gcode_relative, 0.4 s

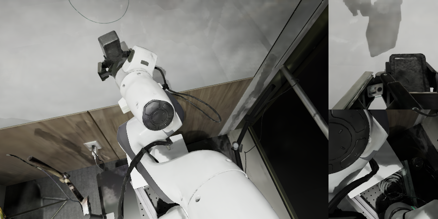R 523 99 556, 91 21 -35, -24 97 -6, 51. Camera 15 69 1047, 48 -13 -87, -27 -96 0

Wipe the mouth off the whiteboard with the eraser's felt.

G91 G1 X-10.6 Y3.1 Z-52.6 A-2.2 B7.4 C7.4 S11.9
